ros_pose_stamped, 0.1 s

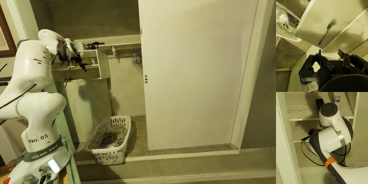R 651 -403 937, 29 -41 -86, 95 1 32, 72. Camera -592 -87 861, 70 -68 -23, -71 -70 -8
pose: {position: {x: 0.6513, y: -0.4027, z: 0.9366}, orientation: {x: 0.704, y: 0.661, z: -0.037, w: 0.259}}
gripper: {position: 0.0717}

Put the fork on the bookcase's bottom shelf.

pose: {position: {x: 0.6685, y: -0.3917, z: 0.9101}, orientation: {x: 0.772, y: 0.604, z: 0.015, w: 0.198}}
gripper: {position: 0.0711}
